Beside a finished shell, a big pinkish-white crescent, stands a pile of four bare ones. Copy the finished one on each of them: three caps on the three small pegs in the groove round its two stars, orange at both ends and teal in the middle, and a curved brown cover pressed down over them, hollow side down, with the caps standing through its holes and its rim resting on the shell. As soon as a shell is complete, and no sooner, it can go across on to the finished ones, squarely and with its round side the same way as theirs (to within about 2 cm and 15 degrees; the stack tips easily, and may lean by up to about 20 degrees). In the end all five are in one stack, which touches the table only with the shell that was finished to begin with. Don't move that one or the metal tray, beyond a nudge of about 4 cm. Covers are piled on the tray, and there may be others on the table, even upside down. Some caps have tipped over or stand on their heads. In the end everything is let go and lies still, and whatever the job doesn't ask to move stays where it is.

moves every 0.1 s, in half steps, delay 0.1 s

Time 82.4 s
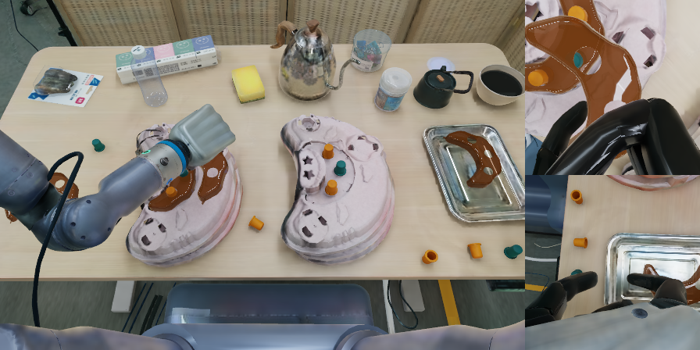C559 R621630330457590493490503599031e615534264 L473642346496599512575495565047e417554305

L639480497502548499490
L638478498502546499490
L638478495502546499490
L635480495502548499490
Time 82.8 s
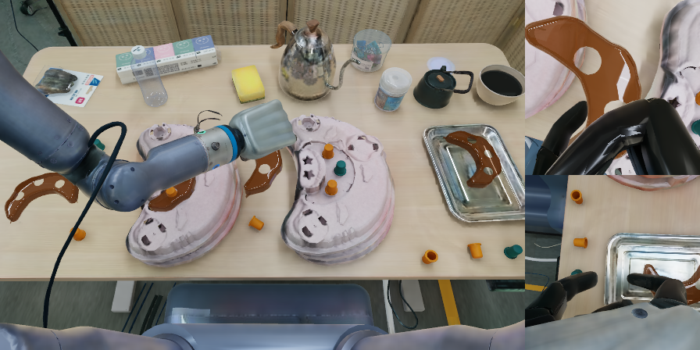C559 R621630330457590493490503599031e615534264 L501637346502599512592493538047e428549310

L634482493502548499490
L615486495503542500490
L598488492503536500490
L565494497504526502490
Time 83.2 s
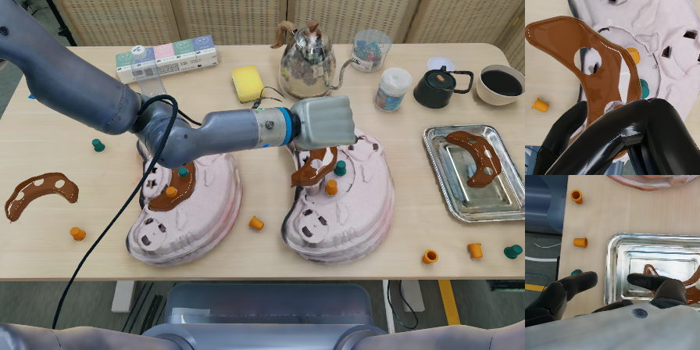C559 R621630330457590493490503599031e615534264 L527633345508599510599491509047e437548311

L540496498507518502490
L518502497504508502490
L508502497
hold
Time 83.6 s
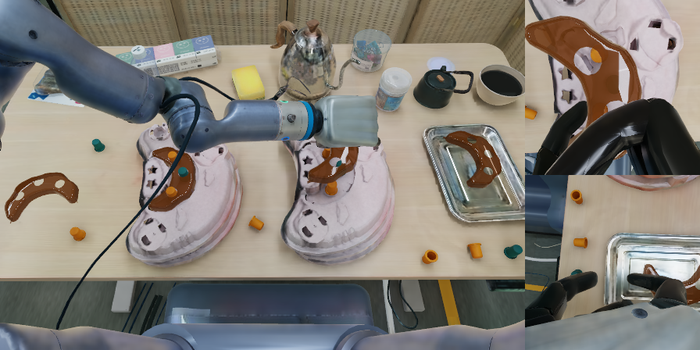C559 R621630330457590493490503599031e615534264 L534632345509599512600491499047e441550312

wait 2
L500510500498502501490
L503518500498504501490
L502532499
L505540496
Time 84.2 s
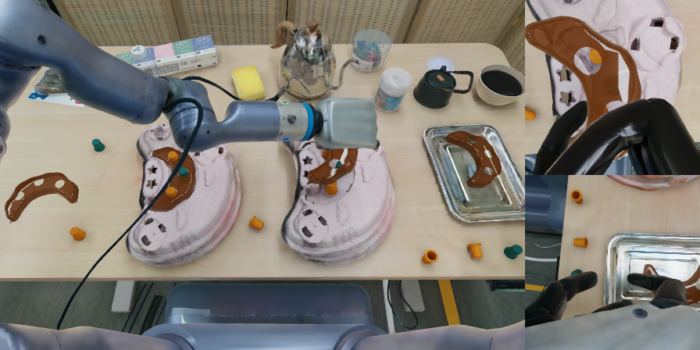C559 R621630330457590493490503599031e615534264 L535635345508599510600492498047e443552312

L502542496
L500540497
L502534499
L500528497
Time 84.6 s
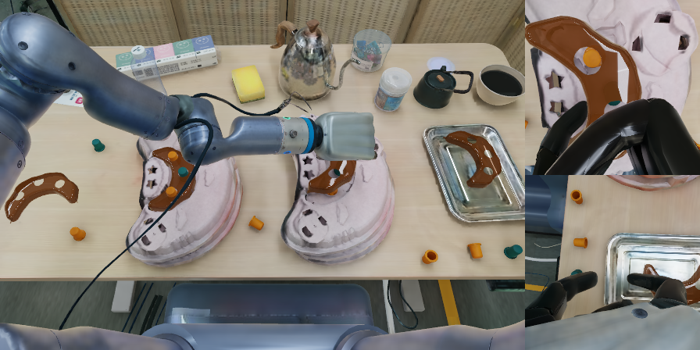C559 R621630330457590493490503599031e615534264 L536643345508599511600492498047e445558311

L499522498
L499520498
L500516500
L499512498
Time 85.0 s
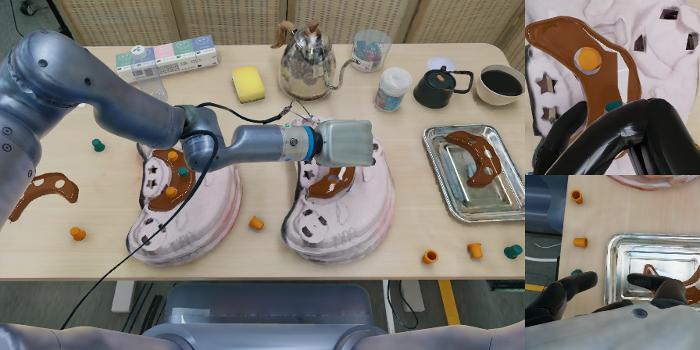C559 R621630330457590493490503599031e615534264 L536647344508599511600492497047e447561311

L499508498
L497508500
L498506501
L497504500
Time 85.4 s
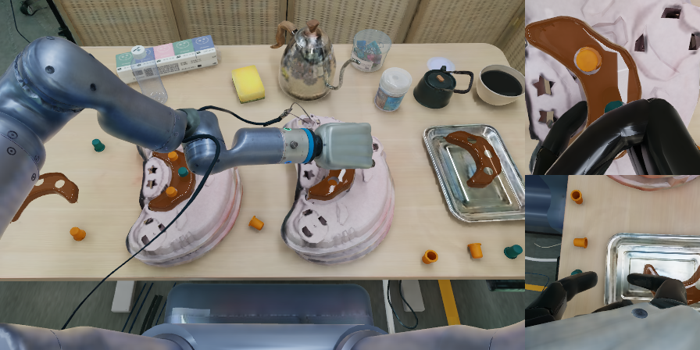C559 R621630330457590493490503599031e615534264 L536648344508599511600492497047e447562311

hold
hold
R479508508500500500506 L497500500500502500515
R458518514500500500506 L497500500500502500515
R417534529500498503505 L500500503503500500511
